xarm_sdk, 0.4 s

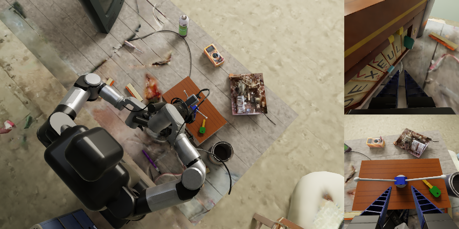R 491 -102 215, 61 -8 -79, -14 -99 0, 57. L 391 -118 50, 40 -68 -61, -86 -51 0, 16. Camera 210 -256 1451, 15 16 -97, 70 -71 -1
right.set_servo_cartesian([490.5, -102.0, 215.1, 179.9, -37.9, -7.8])
right.set_gripper_position(465)
left.set_servo_cartesian([390.8, -118.1, 50.1, -180.0, -52.2, -59.5])
left.set_gripper_position(135)

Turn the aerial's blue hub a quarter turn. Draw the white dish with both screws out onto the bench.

right.set_servo_cartesian([502.6, -103.0, 200.2, 180.0, -38.1, -8.0])
right.set_gripper_position(472)
left.set_servo_cartesian([393.4, -127.9, 34.6, -180.0, -52.2, -59.5])
left.set_gripper_position(132)
